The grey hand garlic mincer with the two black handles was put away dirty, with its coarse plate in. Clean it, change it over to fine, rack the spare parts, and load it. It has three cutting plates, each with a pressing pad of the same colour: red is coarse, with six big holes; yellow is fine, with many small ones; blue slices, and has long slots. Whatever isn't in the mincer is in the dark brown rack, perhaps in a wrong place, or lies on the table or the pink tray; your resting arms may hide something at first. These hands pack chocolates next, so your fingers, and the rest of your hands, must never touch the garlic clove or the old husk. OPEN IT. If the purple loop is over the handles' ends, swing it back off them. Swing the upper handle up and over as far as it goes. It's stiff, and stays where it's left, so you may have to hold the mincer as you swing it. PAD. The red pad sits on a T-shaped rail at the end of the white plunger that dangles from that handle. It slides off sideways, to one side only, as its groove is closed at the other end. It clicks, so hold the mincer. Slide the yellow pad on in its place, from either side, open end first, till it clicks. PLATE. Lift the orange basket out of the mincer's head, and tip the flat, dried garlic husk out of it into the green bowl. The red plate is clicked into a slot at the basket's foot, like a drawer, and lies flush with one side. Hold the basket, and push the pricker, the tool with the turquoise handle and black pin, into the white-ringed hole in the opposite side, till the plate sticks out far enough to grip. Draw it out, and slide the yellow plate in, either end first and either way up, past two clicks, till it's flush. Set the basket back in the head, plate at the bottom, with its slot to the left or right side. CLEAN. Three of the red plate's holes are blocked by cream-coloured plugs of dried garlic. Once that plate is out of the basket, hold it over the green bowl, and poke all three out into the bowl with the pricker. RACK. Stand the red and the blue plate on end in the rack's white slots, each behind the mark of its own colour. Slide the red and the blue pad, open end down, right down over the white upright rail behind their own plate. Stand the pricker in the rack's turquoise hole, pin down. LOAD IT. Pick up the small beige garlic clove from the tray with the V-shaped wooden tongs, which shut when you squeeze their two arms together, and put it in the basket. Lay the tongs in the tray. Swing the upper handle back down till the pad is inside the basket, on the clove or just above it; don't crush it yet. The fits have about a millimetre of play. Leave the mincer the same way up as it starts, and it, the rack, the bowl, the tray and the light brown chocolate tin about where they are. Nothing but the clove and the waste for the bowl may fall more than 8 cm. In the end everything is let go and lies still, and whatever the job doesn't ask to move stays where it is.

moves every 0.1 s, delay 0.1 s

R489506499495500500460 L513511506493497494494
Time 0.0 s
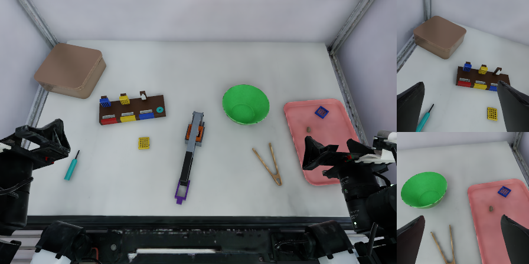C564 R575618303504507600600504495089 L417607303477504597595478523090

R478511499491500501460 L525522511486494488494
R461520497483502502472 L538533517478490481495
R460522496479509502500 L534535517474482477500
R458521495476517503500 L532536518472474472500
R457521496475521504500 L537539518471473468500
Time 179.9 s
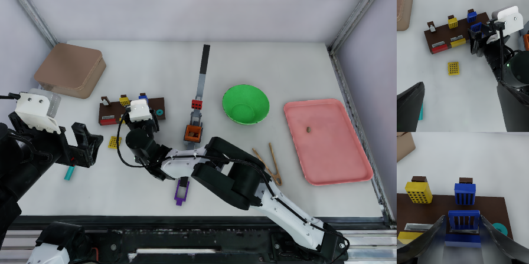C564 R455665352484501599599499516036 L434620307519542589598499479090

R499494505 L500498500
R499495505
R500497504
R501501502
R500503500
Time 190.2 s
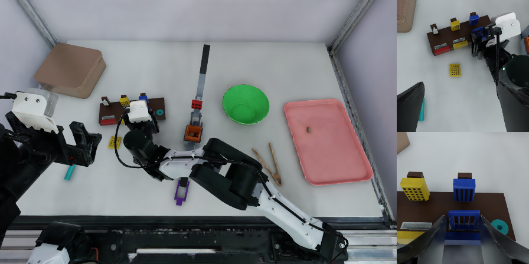C564 R455666352487501599599498513036 L433619308518541589598499480090

hold
R499505500
R499507500
R499507499
R499507500
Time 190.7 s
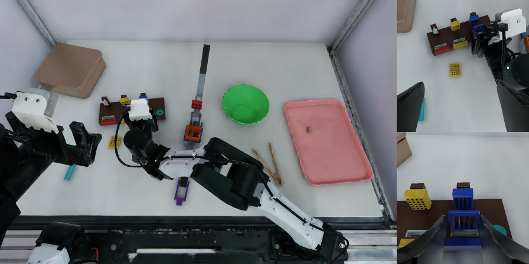C564 R456663352488499599599501512036 L433619308518541589598499480090

R499507500
R499507500
R499507499
R499508499
R500510499
R500511500
R501512500
R501515500
R501518499
R500519499
R500521499
R500520500
R500519500
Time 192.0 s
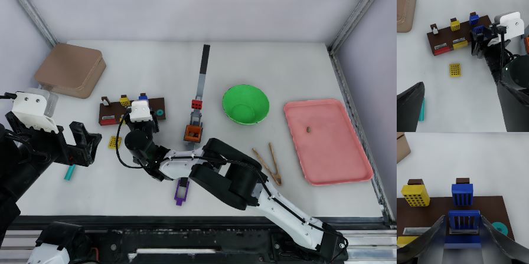C564 R456666352488499599599501512035 L433619308518541589598499480090

R500516500
R500516500
R499516500
R499516500
R499516499
R499516499
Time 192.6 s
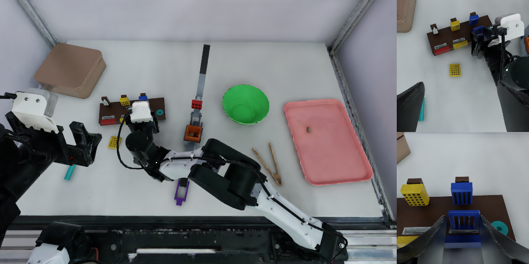C564 R456666352489498599599502511036 L433619308518541589598499480090

R500500500500500500490
R500500500
R499494500
R499491500
R499491500
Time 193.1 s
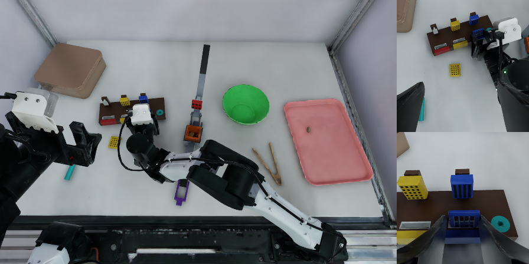C564 R456668352489499599599501512035 L433619308518541589598499480090

R500491501501500501516 L508484508499502495460
R500491501501500501516 L515468516498503489460
R500491501501500502514 L527448526496506482470
R499491500 L535440530493507478500
R501492486 L540439530491508475500
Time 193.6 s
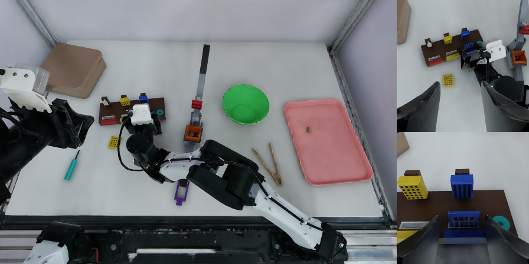C564 R456668352489499599599501512050 L437607314525539589597490477050

R503492472 L542440527490509473500
R508488468501500502488 L546448526487511470500
R508478468501501503488 L551451525485513468500
R509469472502501504491 L552465524482514468500
R514464478502502504500 L552479523480515468500
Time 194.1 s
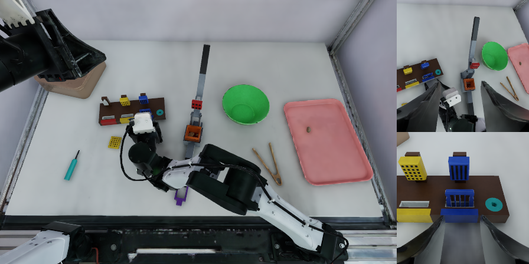C564 R458670344487500599599499513039 L451581331545533583586458471049

R521457477502502505500 L539494509483512477500
R525453473502502504500 L526499499488509485500
R528447467502502504500 L515497491494506491500
R528444463502502505500 L510493490498504495500
R532442459502502504500 L508495492498504496500
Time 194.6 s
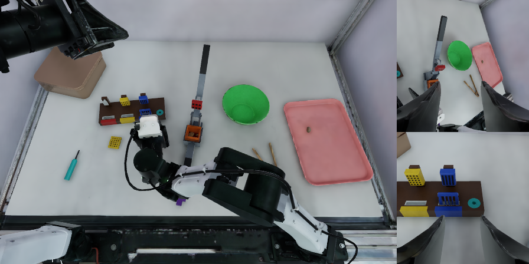C564 R466656335487499599599500513039 L462579338559534573571435472049

R537442457501502503500 L507495494499503497500
R539446462500500502500 L518498504494507490500
R539451469499498502500 L529501515489509484500
R538460485497494503500 L541513526482514476500
R536469497495490504500 L548525531477517472500
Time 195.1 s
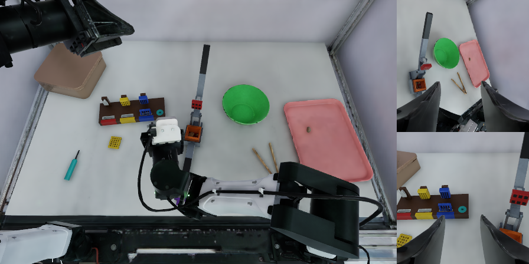C564 R478632321486496599599507515039 L467578339567531567562426472049

R529479512493483507500 L540526523480515475500
R524486524492477509500 L530522513484512481500
R514497523492477507500 L518511503491508488500
R502507515493477505500 L510501499497505493500
R491514502494481502500 L506503499498503496500
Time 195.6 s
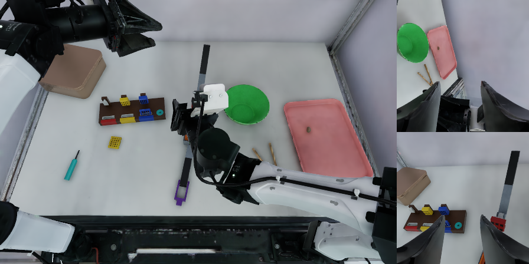C564 R492617330473496596594521527039 L478585347582525552539409483049

R487517494494485500500 L504509500498502498500
R491513493495490500500 L506516501495503497500
R496510495497494500500 L508522503493504496500
R501505501497493502500 L516542506486509492500
R504502507497491504500 L523559509481512488500
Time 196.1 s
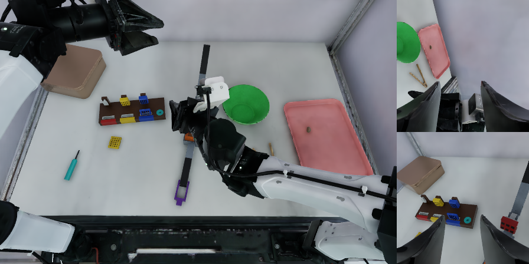C564 R489620330459499591589523540039 L480584347585521549533407483049

R514497519494483509500 L526579508477515486500
R520491526491476514500 L525587505476515486500
R526487523488469516500 L520584499480515487500
R525486514486463517500 L516578495484514487500
R523485498484459517500 L513568493488513489500
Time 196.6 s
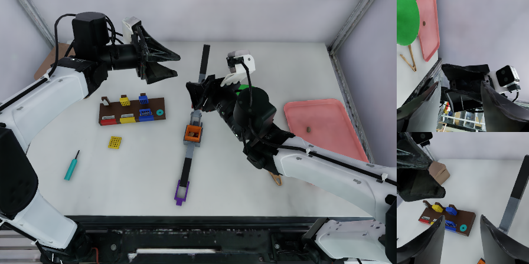C564 R501618344447501585579536549039 L488615350594520529518402509049

R524479489484457517500 L510561492490512490500
R530475479483458516500 L508547492493510492500
R536474472482458514500 L506537491495508494500
R538481470481459512500 L505530491496507495500
R539487471480460511500 L504528491496506496500
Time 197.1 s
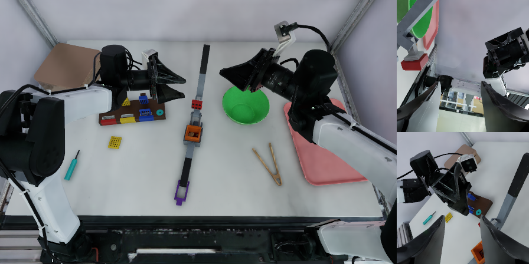C564 R520611347420501560549559564039 L491636350598513517509403520049

R530500478480463509500 L503529491495505497500
R523511485480467508500 L503531490493504498500
R507520496485472506500 L503530491493504499500
R497523504490477505500 L503529491494504499500
R483531517495484503500 L502527491494504499500
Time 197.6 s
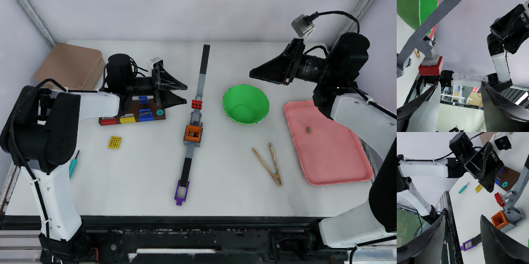C564 R532613346404500530519577560039 L492643349599509512506403523049

R474537527499490502500 L502526492494503499500
R463545536501494502500 L502524492494503499500
R458550542502496501500 L502524492494503499500
R461549543 L501520492495503500500
R466544543503502501500 L501516493496502500500
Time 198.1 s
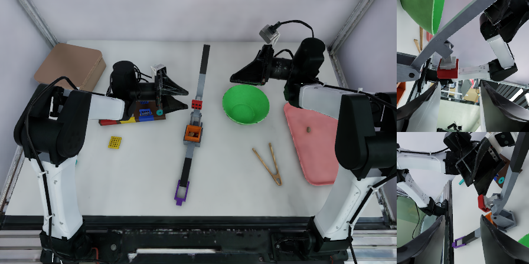C564 R522631357401500516509581558039 L493649349599508509505404527049

R473534537504503501500 L500511493497501500500
R477528533505503501500 L500509494
R484517521504503501500 L500511494497501501500
R490508513503503500500 L500512493496501501500
R494502506503502500500 L500512494496501501500
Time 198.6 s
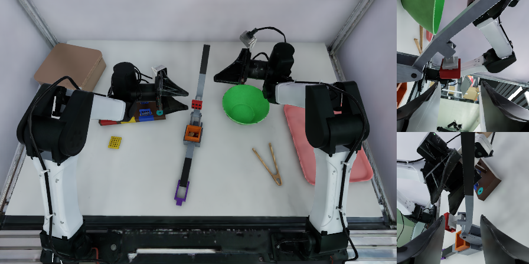C564 R513644368401499516509581557039 L493649348599507508504404526049

R496500505503502500500 L500511495496501501500
R496500505503502500500 L500507497
R496500504503502500500 L500502499
R496500504
R496501502
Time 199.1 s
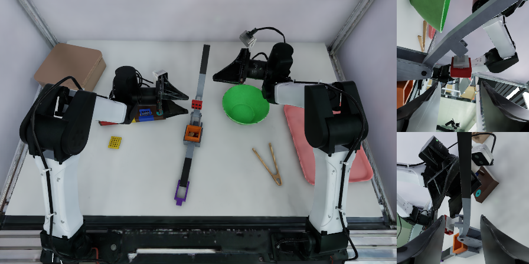C564 R512644369402499518510580559039 L493652347599508507505405530049

R498501501
R500502500
R501503500
R501503500
R501503500
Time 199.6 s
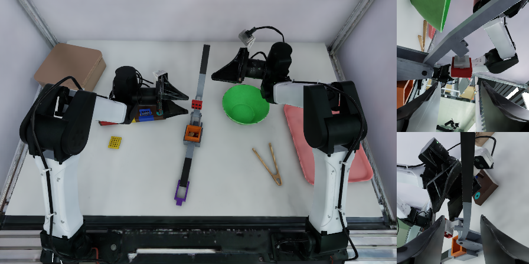C564 R512644370402499518510579560039 L493653347599508506506405531049

hold
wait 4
R496501498 L508499500
R491502497500500499500 L516499500502500500500
R491502497 L516499501
R486502498 L518499504503499499500
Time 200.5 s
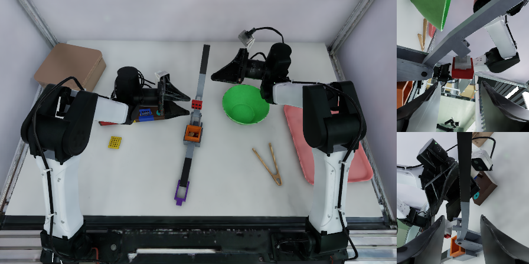C564 R511645370402499519510579561039 L495653345600508504506405531049

R484502499 L516499509503498499500
R484502501 L515499513504497499500
R488502501 L512498513503496499500
R490502502497501499500 L507498512502496499500
R491503503497501499500 L504498511501496499500
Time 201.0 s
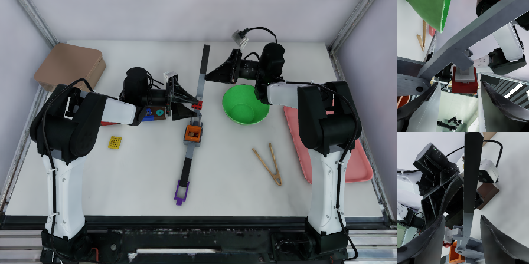C564 R506645369402499518510578562039 L501653344600508502507404528049

R489502503497501499500 L502498511501496499500
R488502503 L502498511501496499500
R487503502 L502498511501496499500
R490503502 L502499510501496499500
R494503501497500499500 L501498507
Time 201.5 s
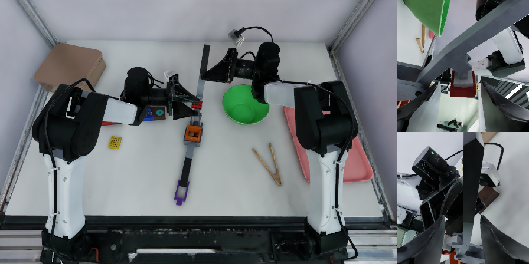C564 R503645370402499518511578562039 L501653346600507504506404528049

R496502501 L500498504
R497502501 L500499502
R497501500
R497502500
R498502499
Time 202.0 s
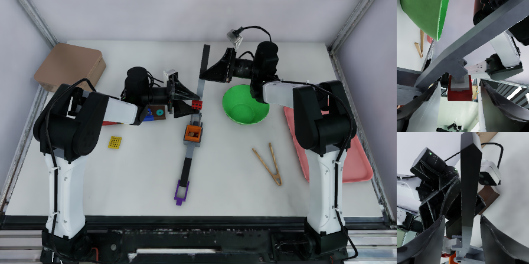C564 R502645370402500519511579561038 L501652347600507506505404527049

R498501500
hold
hold
hold
hold
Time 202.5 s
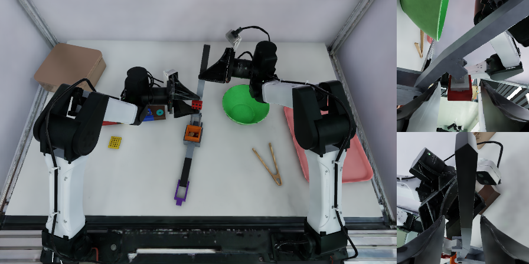C564 R502645370402500519512579560038 L501652347600507506505404527049

hold
R500500499500500500462
R500500499500500500462
R500500499500500500477
R500499499500500500489
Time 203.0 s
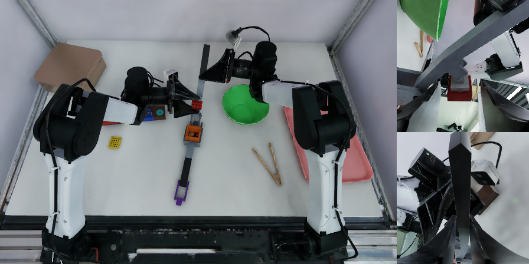C564 R502645371402500519512579560012 L501652347600506506505404527049

R500499498499500500489
R500499498499500500489
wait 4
L500501500500500500470
L500501500500500500470
L500500500500500500478
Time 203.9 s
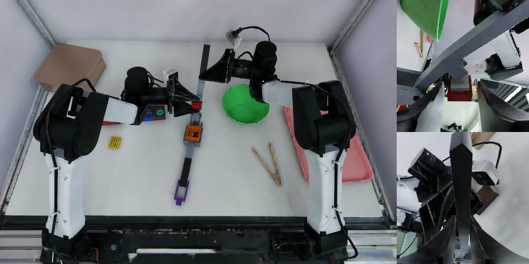C564 R502645371402500519512579560012 L501653347600507506505404528034

L500499500500500500492
L500499499500500500492
L500499500500500500492
L500499500
hold
hold
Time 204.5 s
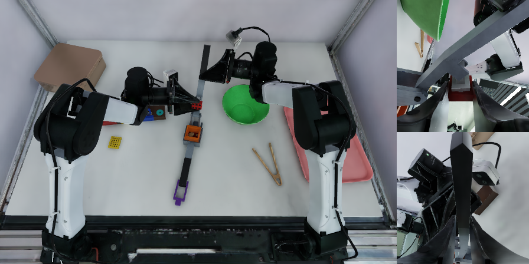C564 R502646371402501520513579560012 L501653347600507506505404528027

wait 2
L493500501
L487499503
L486500503
L484500503
L481500503
L479500504
R502499501 L481500505
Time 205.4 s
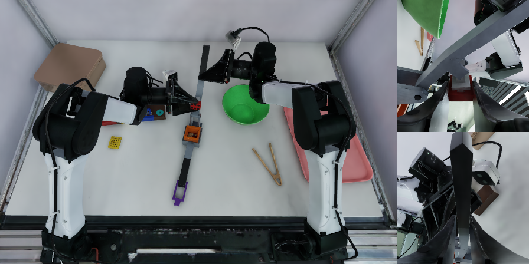C564 R501646370402501520513579560012 L500653347600506504505404528027

R502499501 L482500505
R502499500 L484499504
R502499500 L485499504
R502499500 L484499504
R502499501 L486499503
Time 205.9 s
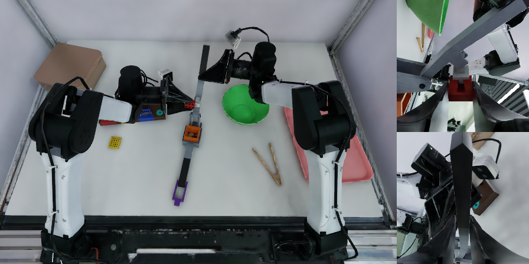C564 R501646370402501520513579560012 L496653348600506504505404529027

L488499503
L490499503
L491499502
L492499502
L492499502
L492499502
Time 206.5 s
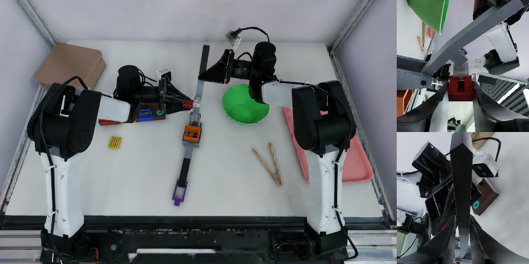C564 R501646370402501520513579560012 L495653348600506504505404529027

L495498502
L500496499
L504495496
L504494497
L503494498
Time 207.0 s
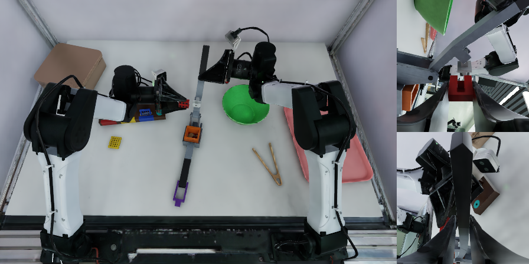C564 R501646370402501519512579560012 L491654349600507506505405530027

L503494499
L503495499
L503497499
L503499499
L502499499
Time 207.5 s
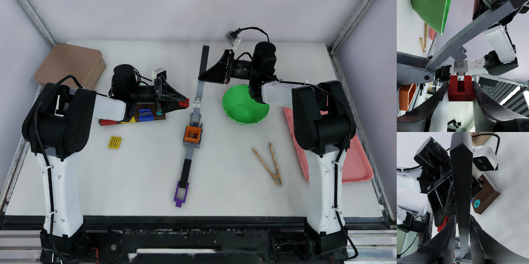C564 R501646370402501518512579560012 L492653349600507506505404528027

hold
hold
hold
hold
hold
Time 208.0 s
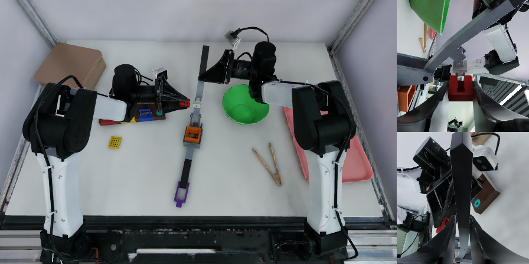C564 R501646370402501518512579560012 L492653349600506506505404527027

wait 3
L494499501
L489498502
L489494502
L491490501
L491485500
L492483500
L493480500
L492479501499500501490
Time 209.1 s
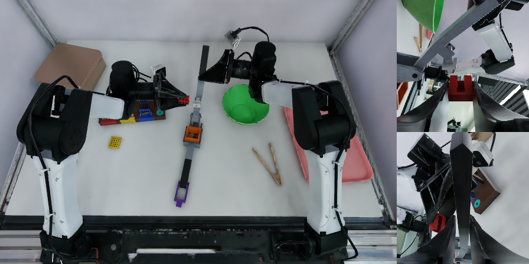C564 R501646370402501518512579560012 L491648349600506506504404527027

L492481502499500502490
L491482504500499503490
L491485506501499503490
L491487508502498504490
L490489510502497504490
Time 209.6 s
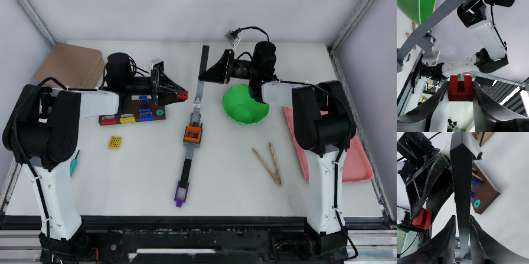C564 R501646370402501518512579560012 L491642349599508507506404528027

L490490511502497505490
L489490513503496505490
L488491514503495506490
L486492516504494508490
L484493518504493510490
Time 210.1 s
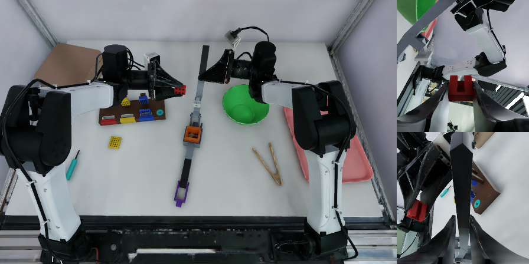C564 R501646370402501518512579560012 L489638351599513510510404527027

L480495525506490514490
L476498528506488518490
L475503528506488519490
L475506524505488518490
L481508515503492514490
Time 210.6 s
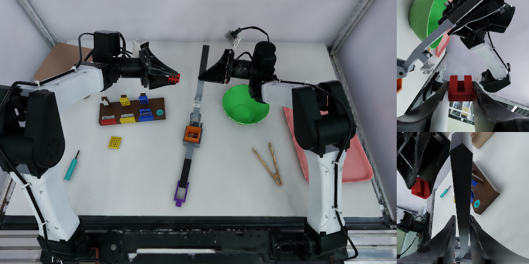C564 R501646370402501518512579560012 L484636361593527523522405522027

L487506508501495509490
L490502505502498506490
L492498505502499503490
L490496509504498505490
L487496512504496506490
